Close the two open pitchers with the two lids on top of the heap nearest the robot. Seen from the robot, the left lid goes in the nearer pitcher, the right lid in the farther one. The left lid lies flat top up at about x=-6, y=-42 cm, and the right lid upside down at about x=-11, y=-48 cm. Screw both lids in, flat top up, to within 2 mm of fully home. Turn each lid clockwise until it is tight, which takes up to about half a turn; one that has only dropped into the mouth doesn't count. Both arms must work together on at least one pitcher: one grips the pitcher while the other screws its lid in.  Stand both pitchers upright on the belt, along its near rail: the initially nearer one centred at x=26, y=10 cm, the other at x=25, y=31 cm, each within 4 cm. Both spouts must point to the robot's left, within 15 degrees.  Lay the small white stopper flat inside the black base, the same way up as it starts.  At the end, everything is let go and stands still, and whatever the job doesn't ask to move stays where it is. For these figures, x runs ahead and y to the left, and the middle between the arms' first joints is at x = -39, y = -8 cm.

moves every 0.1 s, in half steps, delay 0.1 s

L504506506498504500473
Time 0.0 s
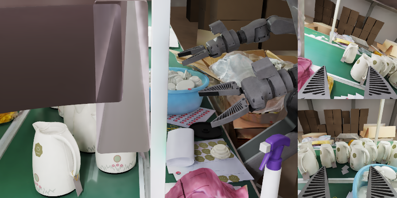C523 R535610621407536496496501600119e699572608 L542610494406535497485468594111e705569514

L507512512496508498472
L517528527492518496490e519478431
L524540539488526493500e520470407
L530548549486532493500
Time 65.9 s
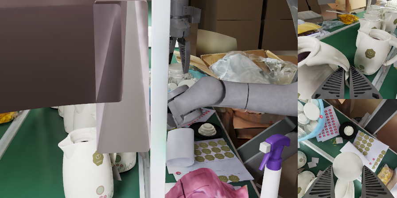C523 R529605568501600499562499421084e567478618 L474639493445565553569500573012e605570443

L514432495
L510452496
L526466499
L542458502498496500490
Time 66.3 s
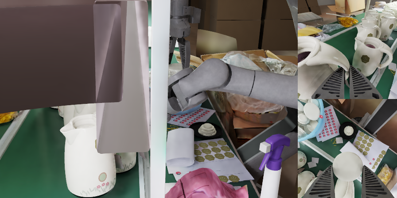C523 R529605568501600499562499421084e567478618 L478628494444564553568500573012e610567440

L534470499
L546490506
L558486511498496500490
L561488513
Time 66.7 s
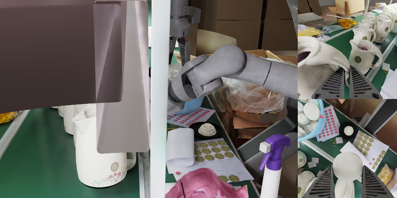C523 R529605568501600499562499421084e567478618 L486622495442564551567501575012e617566438

L571504519
L571506519498498498490e562522503
L573508523e562526507
L545510514
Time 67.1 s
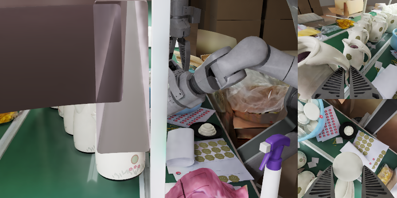C523 R529605568501600499562499421084e568478618 L501622501443565551566500575012e630569438

R504500498500504500490 L543510516498498500490
R506500496500506500490 L551502520
R506500496500508502490 L567508533
R504500498 L545508520
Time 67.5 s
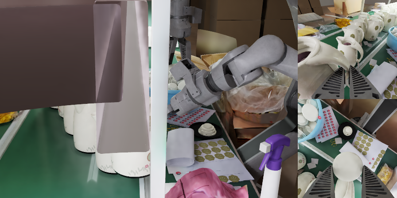C523 R530605567501600498558498419084e569477617 L511622505442565550566500575012e639572440

R510498496500510500490 L541508520
R520498491500518500490 L549506524
R523498489502520502490 L563510535
R512498497502512502490 L541508520
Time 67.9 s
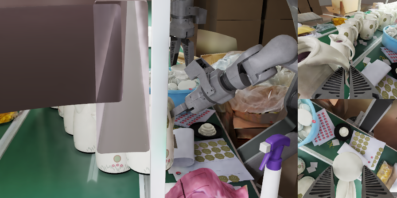C523 R534605565501600498549498413084e572474615 L520623511442564550566500575012e647574441

R512498497502514502490 L539508520
R523500489500522500490 L547506522e544494508
R525498489500524502490 L559510533e552492510
R512498497502514502490 L539508522
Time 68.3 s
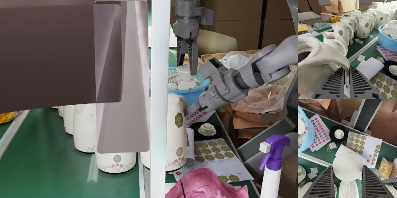C523 R538605562501600498537497407084e576470612 L530625516442565550565500576012e655574444

R512498497502514502490e506494504 L537506524
R520500491500520500490e508492508 L543506528
R529498485500522500490 L554510536
R516498493500514502490 L533506521
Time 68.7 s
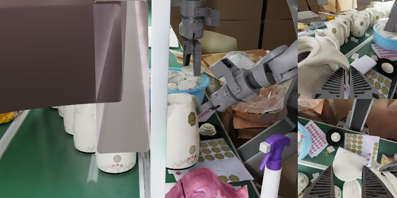C523 R543605560500600498524498403084e579468611 L541627524443565550566499575012e664573446

R510498496502510502490e506496506 L535508524498502502490e528480501
R514498493500514500490e502498510 L543512530e534472501
R519498489498516500490 L556516541498504500490
R510500494500508500490 L535510526
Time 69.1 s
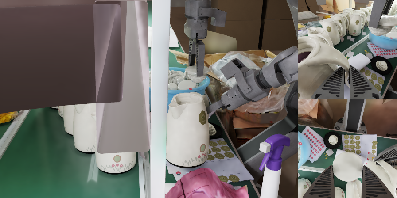C523 R546604559500600498515498401084e581467611 L550630531444565551567499574012e671570447

R504498498502504500490 L531510523
R506500496e495502512 L539514530498502504490
R506500494500504500490e495502514 L554516544
R506502496 L533510525
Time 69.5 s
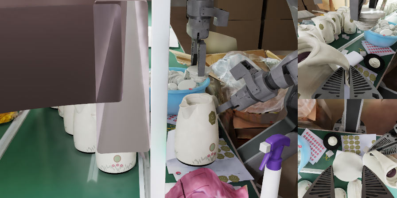C523 R546604559499600499513499401083e581466612 L559633537445565552568499573012e676565448

R504502498 L533510527500504502490
R504502498 L537514532e504470490
R504502498 L544516538500504500490
L531510525
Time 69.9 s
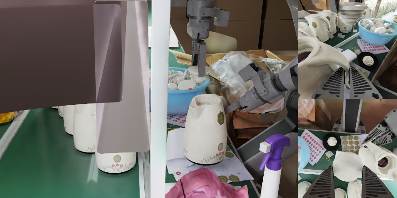C523 R546604558500600499513499401083e581467613 L567637544446565553570499572012e678561448

Re493504512 L521506521
Re493504512 L519504519498502504490
L517502517
L511502513
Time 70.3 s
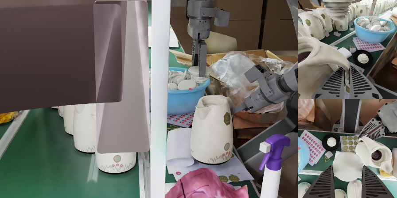C523 R547604558500600499512499401083e580467613 L571639547446566553570499571012e678560447

L508500510
L504498508500502504490e488490489
L500498504e486490489
L502500504
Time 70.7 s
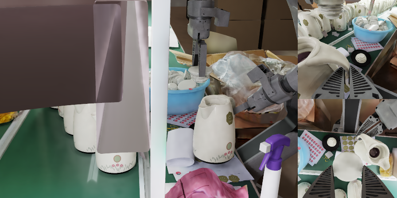C523 R547604558500600499512499401083e580467613 L574639549447565554571500570012e677558446

L502500504
L504498506
L502500504
hold
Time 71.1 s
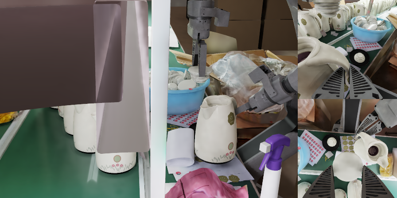C523 R547604558500600499512499401083e580467613 L575640550447565554571499571012e677558446

L496496500
L494496498
L494496498
L492496498
L492496498e490500494
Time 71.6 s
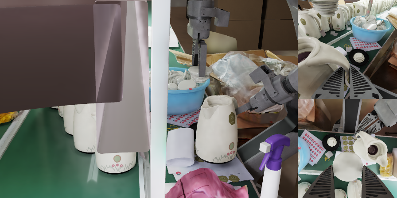C523 R547604558500600499512499401083e580467613 L575640551447565554571500570012e676557445

L496496498
L498498500
hold
hold
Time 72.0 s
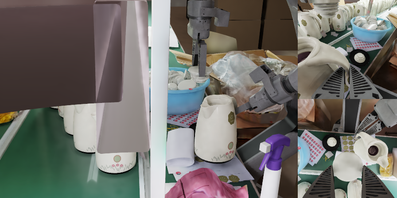C523 R547604558500600499512499401083e580467613 L575640550446565554571501570012e676557445

hold
hold
hold
R504500490
R509502478
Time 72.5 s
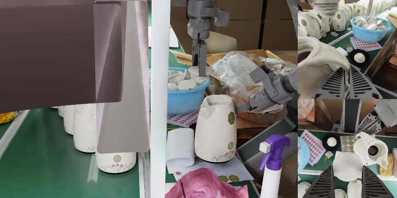C523 R547604557500600499513499401083e580467611 L575640550446565554571500570012e676557445

R520504457
R527504439
R520504453e489512485
R520504455e480516491
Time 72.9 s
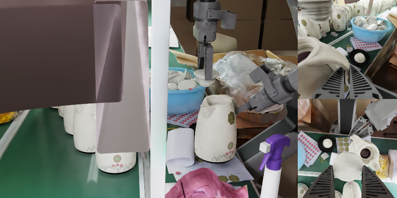C523 R552605547499600499513499401083e579469607 L575640550446565554571501570012e676557445

R527504441
R527506439
R527512441
R527516441e471532477
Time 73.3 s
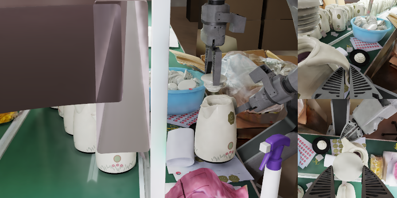C523 R557606536500600499513499401083e577472603 L575640550446565554571501570012e676557445

R518512463e466532497
R505522484
R500532492
R502534494
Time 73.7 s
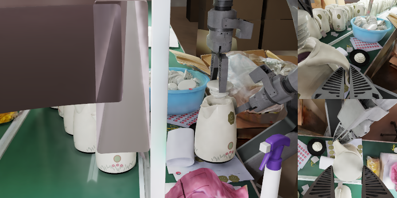C523 R560610531500600499513499401083e572477600 L575640550446565554571501570012e676557445

R500532500e470530509
R498520502e467528517
R504516498
R504518498
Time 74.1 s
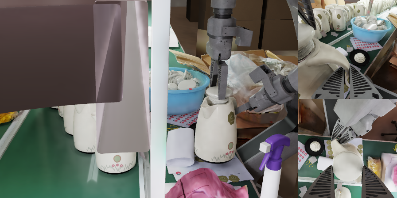C523 R559614531499600499512499401083e568481601 L575640550446565554571500570012e676557445

R506518498
R506516500e480522509
R506514500e477524513
R508514500
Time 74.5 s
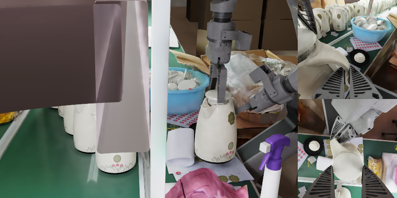C523 R558617531499600499512499401083e566484601 L575640550446565554571500570012e676557445

R508510500
R506504500
R506502500e494506506
R506502500500500498514
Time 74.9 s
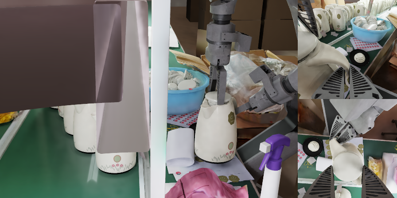C523 R558618531499600499512499401084e564485602 L575640550446565554571500570012e676557445

R506502500500500498511
R506502500500500500509
R506500498
R500498498
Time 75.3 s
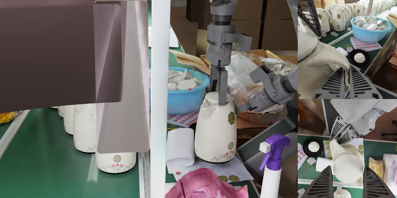C523 R560619531500600499513499401092e564486602 L575640550446565554571500570012e676557445

R496498498
R500498498
R506498500
R506500500
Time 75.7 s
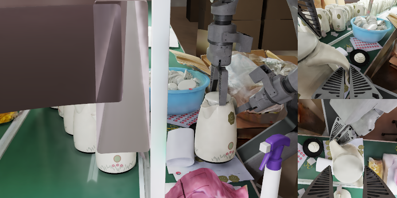C523 R560619531499600499512499401092e564486602 L575640550446565554571500570012e676557445

Re494506506
R500500498500500500486e494508506
R500502502500500500486
R500502502500500500494
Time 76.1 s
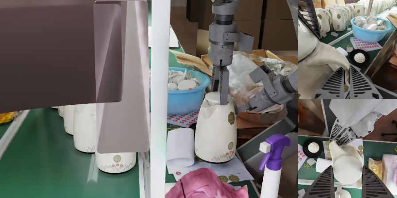C523 R561618531499600499512499401083e564486602 L575640550446565554571500570012e676557445

R500502500500498500495
R500502500500498500495
R500500500500500500505
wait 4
R500500500500520500509
R500500500500540500500
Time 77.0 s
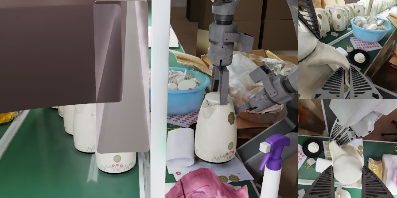C523 R560619531500600499507499400083e564486602 L575640550446565554571501571012e676557445

R500500502500562500500
R500500502500578500500e494506502
R498500502502568502500e488514503
R498502504500554500500
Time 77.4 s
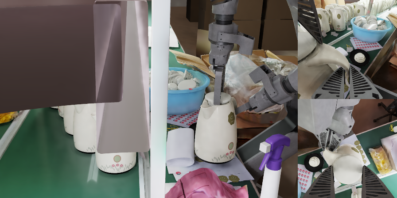C523 R560618530499600499460499408084e564486602 L575640550446565554571501570012e676557445

R500502502500528500514
R500500502500508500510
hold
hold
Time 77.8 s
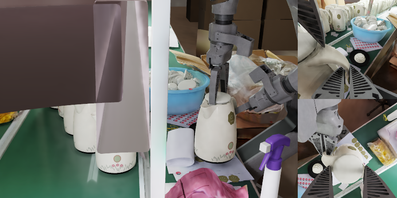C523 R560618531499600499449499414094e563487602 L575640550446565554571501570012e676557445

hold
hold
R502500500500482500500
R500500500500462500500
R504502504502438498500
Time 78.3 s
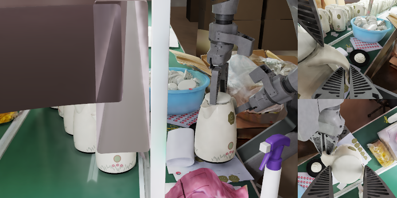C523 R560618530498600499461498408094e562488603 L575640550446565554571501570012e676557445

R504502502500424498500e475528523
R506500502500420498500e471538525
R510500500500420496500
R508502502500434496500
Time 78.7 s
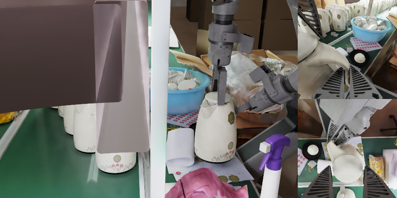C523 R560619531499600498523499403094e559492606 L575640550446565554571501570012e676557445

R506502502502448498500
R504500502502472500495
R504500502500492498495e492512504
R500500502500498500495e494510506
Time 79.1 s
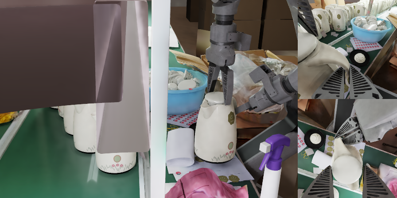C523 R561618531500600498538498408088e557495607 L575640550446565554571501570012e676557445

R500500504502498500495
R498500504502500500495
R498500500500500500495
R500500502500500500495
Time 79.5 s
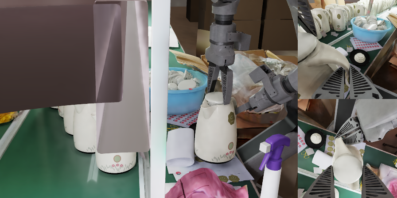C523 R560618531500600499539499408083e556496607 L575640550446565554571501570012e676557445

R502500502500500500495
R500500500
R500500500500500500509
hold
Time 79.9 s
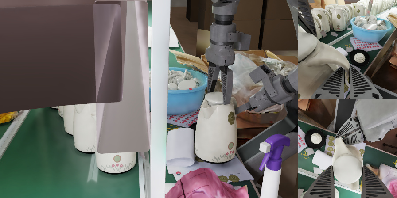C523 R560618531500600499539499408083e556496607 L575640550446565554571500570012e676557445

hold
hold
R500500500500520500500
R500500500500540500500
R500500500500564500500
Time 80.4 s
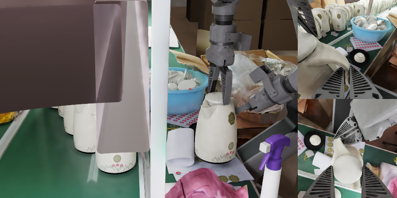C523 R561619531500600499519499402083e557495607 L575640550446565554571500570012e676557445

R498500502500580500500
R498498502500568502500e498502502
R498498502502552502500e494510500
R498502504502528500514
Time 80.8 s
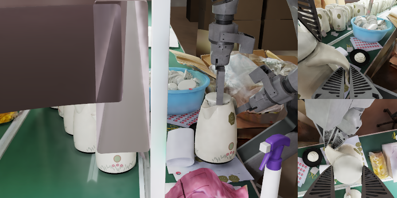C523 R560618530499600499477499403083e558494607 L575640550446565554571501571012e676557445

R498502504500506500511
R502502502500500500505
hold
hold
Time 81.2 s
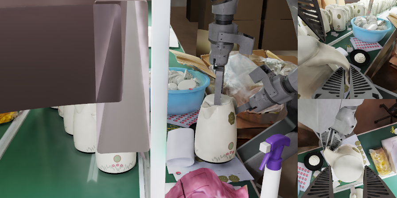C523 R560619531499600499477498403093e557495608 L575640550446565554571501571012e676557445

hold
R498500500500482500500
R500500500500462500500
R502500502500436498500
R502500504502420498500
R504502506502432498500
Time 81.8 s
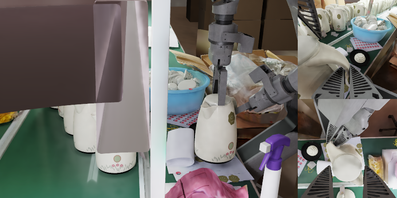C523 R560618530499600498517498401093e556497608 L575640550446565554571501571012e676557445

R506502504500448498500e486530505
R504500504500472498495e490522506
R504500502500492498495
R498500502502498500495
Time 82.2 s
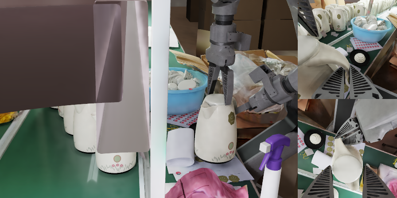C523 R561619531500600498538498408088e554501609 L575640550446565554571501571012e676557445

R498500502502500500495
R500500502500500500495
R500498502500500500495
R500498500500500500495
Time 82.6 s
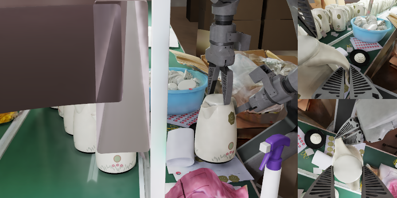C523 R561619531500600499539499408081e554501609 L575640550446565554571501570012e676557445

hold
hold
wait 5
R500500500500516500495
R500500500500530500509
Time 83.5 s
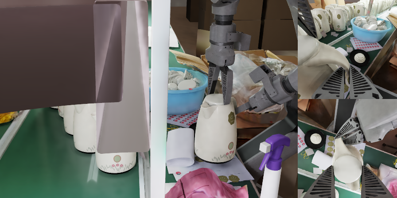C523 R561619531500600499532499405080e554500609 L575640550446565554571501570012e676557445

R498500500500550502500
R498500502500564502500
R498500502500568502500
R496500502500568502500
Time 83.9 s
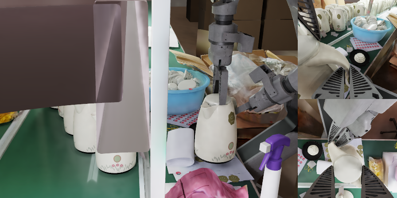C523 R561618531500600498487498401080e555498609 L575640550446565554571500570012e676557445

R496502502502566502500e496510494
R496502502502566500500e492520492
R498506504500568500500
R498506504500568502495
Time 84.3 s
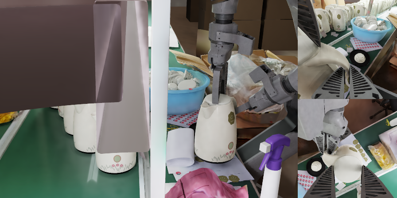C523 R560618530500600499446499416080e555500607 L575639550446565554571501571012e676557445

R498504506502568502495
R498506506502568500495e485550481
R498506506502566500509e483558481
R498506506502566498500
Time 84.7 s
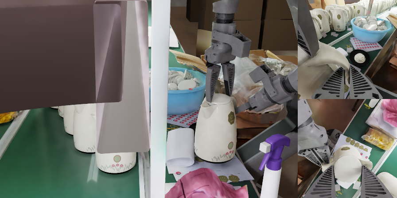C523 R560618530498600499412498452079e553506603 L575639550446564554571501571012e676557445

R500506506502566498500
R500506508502568500500
R500506508502572500500e529426489
R496502508504580500500e538400490 L496496500
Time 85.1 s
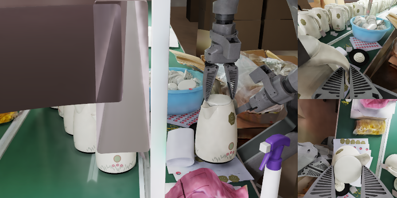C523 R560619530500600499400500498080e554506601 L576640551447565555571499570012e676557445

R492494506504570502500e538414490 L492494498
R492494506502558502500e530438493 L490494498
R496496506502526502500 L490494498
R498498504 L492494498
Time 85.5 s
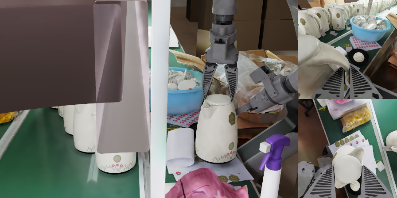C523 R559618530499600500404499529079e558497600 L575640550447565554571500570012e676557445

R502502506 L496496500
R502502506
R502502506
R504502506
R502502506
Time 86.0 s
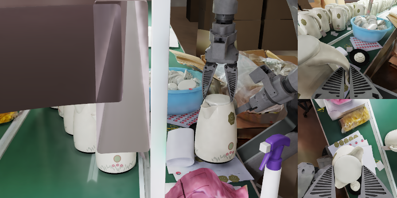C523 R559618530499600500404499530079e558496599 L575640550446565554571500570012e676557445

R502502506
R502502506
R502502506
R502502506
R502502506
R502502506
R502502506502500500520
R502502506502500500520
R500502504500500500511 L504504498
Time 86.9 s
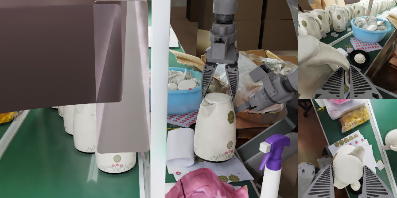C523 R560619531500600501405499530097e558496599 L574639551446564554571501570012e676557445

L504506498
L504506500
L506506500
L506506500
R496474504 L504504498
R496448510 L502504498
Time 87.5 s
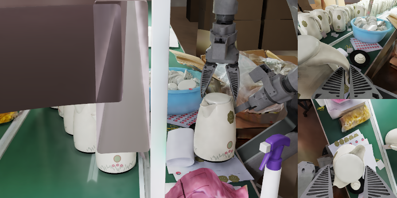C523 R558616532499600501405499530098e559494602 L574639550446564554571501571012e676557445

R497442530
R494448550
R492460546
R488472550500496500500 L494488492
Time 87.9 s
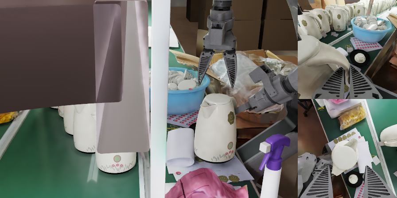C523 R556607540499600501404499529098e560490610 L574639550446565554571501570012e676556445

R487482561502494498500 L487476483500496500490e504488498
R489486568502494496500 L485470483
R489492566502488494500e494510556 L475466473500492500490
R489498566502484492500e490520552 L462462462500490500490
